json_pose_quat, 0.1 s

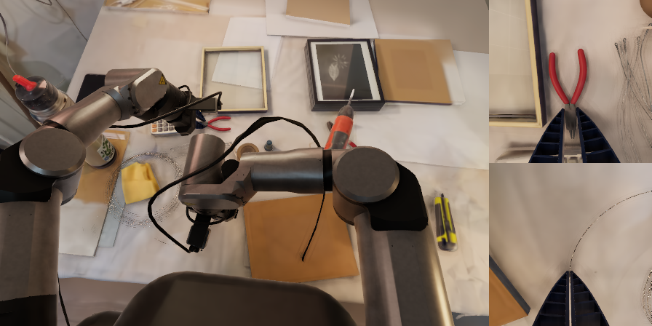R 295 66 12, -7 2 -100, 20 98 0, 1. L 574 147 16, 23 -35 -91, -97 -13 -20, 16. Camera 135 -27 752, 40 4 -92, 9 -100 0
{"right": {"position": [0.295, 0.066, 0.012], "rotation": [0.035, -0.101, -0.994, -0.005], "gripper": 0.001}, "left": {"position": [0.574, 0.147, 0.016], "rotation": [0.051, 0.720, -0.659, 0.209], "gripper": 0.016}}

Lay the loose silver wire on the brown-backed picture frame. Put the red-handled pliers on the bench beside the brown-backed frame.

{"right": {"position": [0.295, 0.064, 0.020], "rotation": [0.035, -0.101, -0.994, -0.001], "gripper": 0.000}, "left": {"position": [0.571, 0.147, 0.023], "gripper": 0.000}}
